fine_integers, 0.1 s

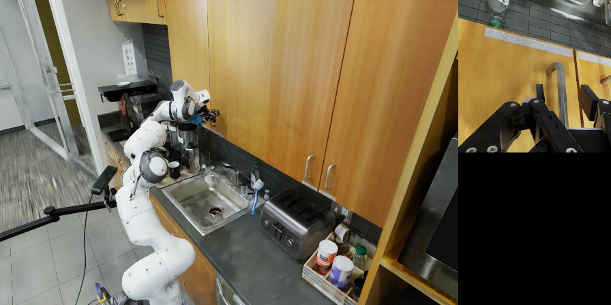R 597 540 559, 67 22 -71, -31 95 0, 44. Camera -208 -630 1096, 55 69 -46, 78 -62 0
59683,53987,55936,-3739,23288,1531,4357

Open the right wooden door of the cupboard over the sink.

59574,53804,55946,-3721,23334,1517,4379
